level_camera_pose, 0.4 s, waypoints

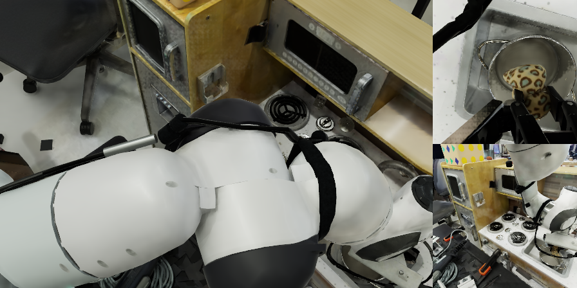R 365 964 330, 5 100 6, -83 1 56, 28. Camera 1084, 0 84 54, 100 0 0
R591741333505600506417501556028

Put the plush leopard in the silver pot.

R591746334505600506417501556028
